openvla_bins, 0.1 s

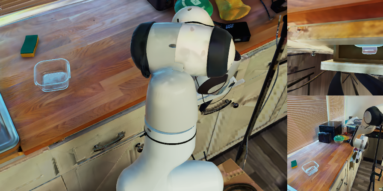R 208 59 1373, -21 59 78, 84 -29 45, 36. Camera 1212, 0 -61 -79

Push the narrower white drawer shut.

124 123 132 131 128 130 116
